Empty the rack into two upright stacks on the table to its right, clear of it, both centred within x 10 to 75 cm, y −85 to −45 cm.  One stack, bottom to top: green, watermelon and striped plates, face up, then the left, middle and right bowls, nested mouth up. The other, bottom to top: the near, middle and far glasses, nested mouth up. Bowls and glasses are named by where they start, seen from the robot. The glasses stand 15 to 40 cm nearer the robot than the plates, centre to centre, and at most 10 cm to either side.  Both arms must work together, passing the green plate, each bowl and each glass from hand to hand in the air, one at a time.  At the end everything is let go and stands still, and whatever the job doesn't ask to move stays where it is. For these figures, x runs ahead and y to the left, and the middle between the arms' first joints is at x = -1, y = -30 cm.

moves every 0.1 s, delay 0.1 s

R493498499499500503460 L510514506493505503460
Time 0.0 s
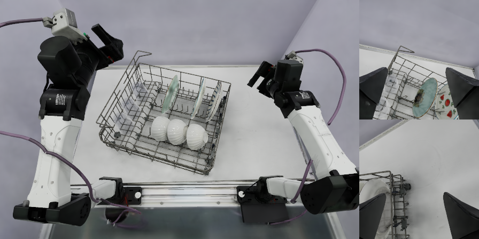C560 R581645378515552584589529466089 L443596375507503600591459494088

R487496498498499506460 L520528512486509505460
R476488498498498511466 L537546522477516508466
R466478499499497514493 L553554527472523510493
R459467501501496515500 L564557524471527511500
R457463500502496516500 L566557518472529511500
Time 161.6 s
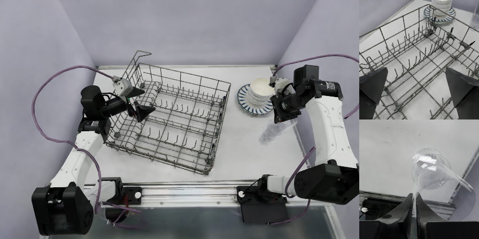C560 R594662343497595531596494527006 L470646359585507552552499415088

R501508508505500499495
R501509509504500499495
R501511508504500499495
R501512508504500499495
R500512505503500499495
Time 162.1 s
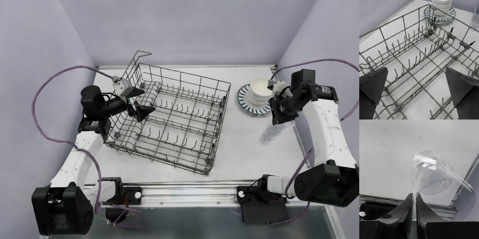C560 R595666343497595532596494527006 L470646359585507552552499415088

R500511503502500499495
R500506504
R501503504
R501501504
R500500503
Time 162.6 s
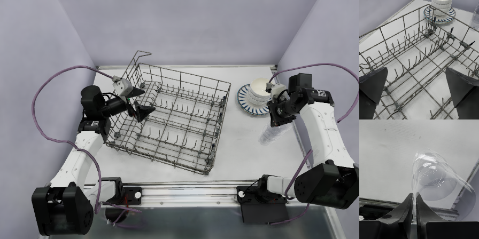C560 R594670343497595532596494527006 L470646359585507552552499415088

R500500503
R501500503
R501500503
R500500502
R500499502
hold
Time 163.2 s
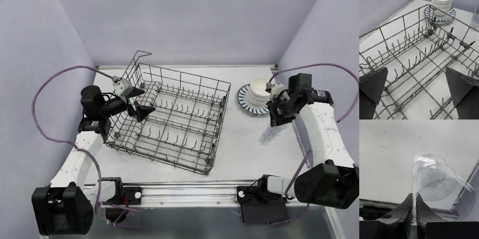C560 R594670343497595533596493527006 L470646359585507552552499415088

R500499502
R500499502
R500499502
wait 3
R500499500500500500521
R500498500500500500521
R500498498499500501519
R500499495
R499493492496500501500
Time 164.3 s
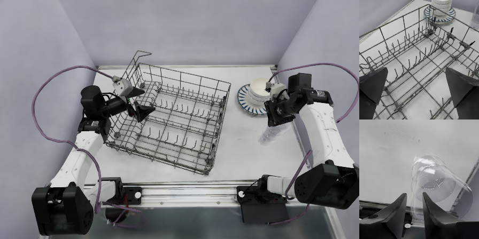C560 R594670344498594534596493527026 L470646359585507552552499415088

R499486489495500501500
R503473489496502501500
R507463489498504501500
R524461487501511500534
R539465483503518499534
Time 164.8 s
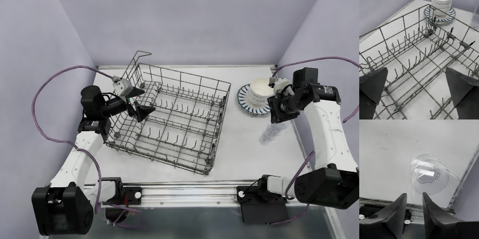C560 R595661344499593537596491526030 L470646359585507552552499415088

R545474479503521499525
R541479477504520499500
R524485482502512500500
R511491488500506500500
R502496493
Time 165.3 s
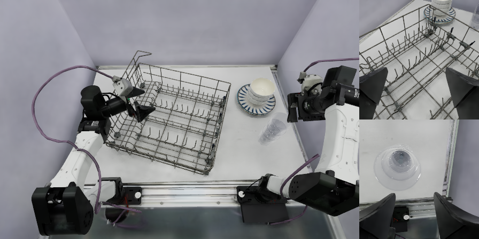C560 R610652340511589544599487501060 L470646359585507552552499415088

R499499495497500501500
R498499495497500502500
R498499495497500502500
R499499496
R500501497
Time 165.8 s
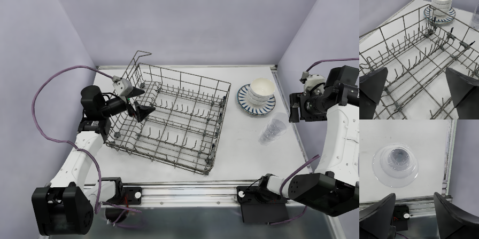C560 R610651339511589543599487501060 L470646359585507552552499415088

R500502499
R500503500
hold
hold
hold
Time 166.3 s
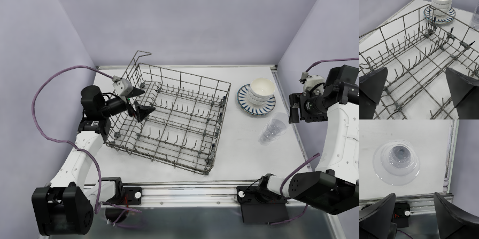C560 R610652338510591541599489501060 L470646359585507552552499415088

hold
hold
hold
hold
hold
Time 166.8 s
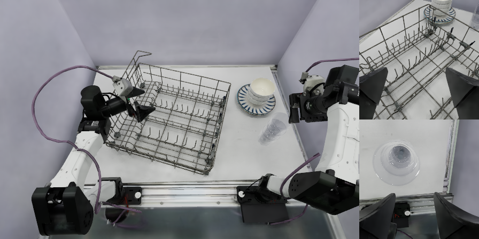C560 R610652338510591541599489501060 L470646359585507552552499415088

hold
hold
hold
hold
hold
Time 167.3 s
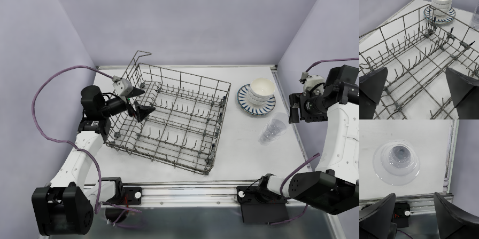C560 R610652338510591541599489501060 L470646359585507552552499415088

done
